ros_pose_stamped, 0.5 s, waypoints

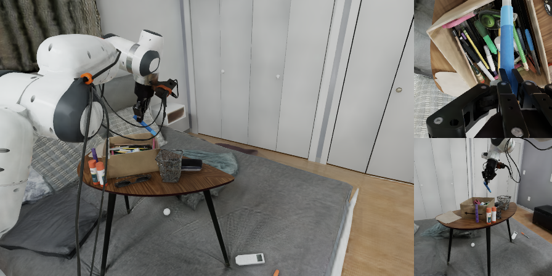R 690 182 230, 3 33 -95, -96 -26 -12, 11. Camera -67 -478 567, 83 39 -41, 42 -91 -2
pose: {position: {x: 0.6895, y: 0.1817, z: 0.2303}, orientation: {x: -0.788, y: 0.592, z: 0.085, w: 0.142}}
gripper: {position: 0.0106}

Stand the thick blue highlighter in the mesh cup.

pose: {position: {x: 0.6533, y: 0.0847, z: 0.2491}, orientation: {x: -0.605, y: 0.670, z: 0.289, w: 0.320}}
gripper: {position: 0.0001}
